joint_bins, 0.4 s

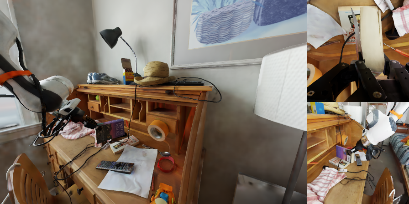R joints -19 6 17 -140 -136 164 146, 550 -5 172, 70 -20 -69, 28 96 0, 29. Camera 318 -598 435, 77 61 -19, 62 -79 1

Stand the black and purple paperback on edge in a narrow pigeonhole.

125 122 123 138 157 144 92 1
